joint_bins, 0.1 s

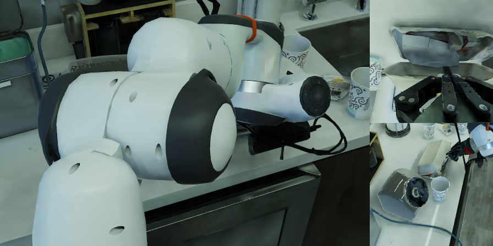R joints -19 29 -24 -105 88 139 -109, 623 -424 103, 76 6 -65, -6 100 2, 0. Camera -193 -38 859, 70 -22 -68, -30 -95 0

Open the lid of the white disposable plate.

133 135 122 145 102 120 159 0
